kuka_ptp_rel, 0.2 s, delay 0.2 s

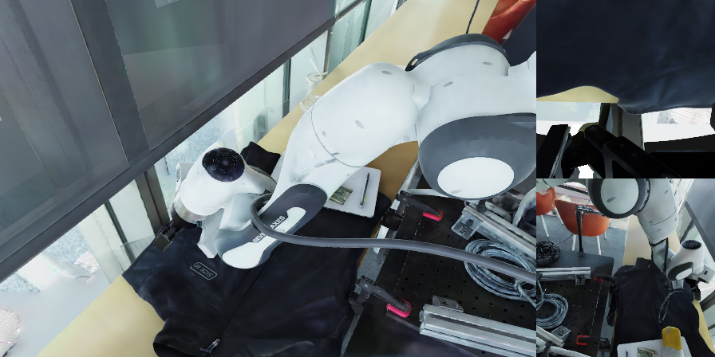R joints 24 70 -10 -76 -4 176 22, 789 220 43, 51 4 -86, -8 100 0, 88. Camera 298 551 747, 40 -60 -69, -83 -55 0

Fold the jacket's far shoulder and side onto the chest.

PTP_REL {A1 -0.28, A2 1.66, A3 0.13, A4 2.51, A5 0.00, A6 -0.86, A7 -0.03}
GRIP(88.0)
